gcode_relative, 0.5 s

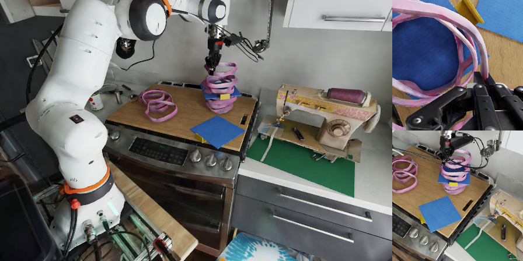R 700 99 286, -9 2 -100, -97 -20 9, 6. Camera -78 -518 646, 59 56 -59, 68 -73 -2

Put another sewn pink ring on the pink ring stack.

G91 G1 X0.1 Y1.3 Z-2.1 A0.1 B-0.1 C-0.1 S0.0
